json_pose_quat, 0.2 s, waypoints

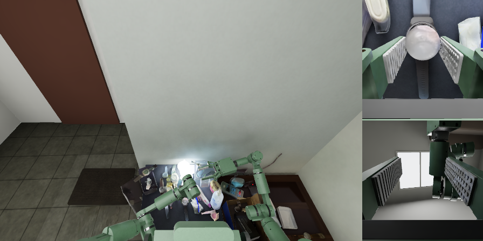R 447 -78 306, -26 96 -11, -97 -26 0, 57. L 380 17 34, -1 0 -100, 9 -100 0, 43. Camera -54 68 1280, 71 -1 -71, 0 -100 2
{"right": {"position": [0.447, -0.078, 0.306], "rotation": [0.407, -0.591, 0.451, 0.531], "gripper": 0.057}, "left": {"position": [0.380, 0.017, 0.034], "rotation": [0.001, -0.999, -0.044, 0.005], "gripper": 0.043}}

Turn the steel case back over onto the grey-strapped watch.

{"right": {"rotation": [0.407, -0.591, 0.452, 0.530], "gripper": 0.058}, "left": {"position": [0.383, 0.018, 0.029], "rotation": [0.003, -0.999, -0.044, 0.003], "gripper": 0.041}}
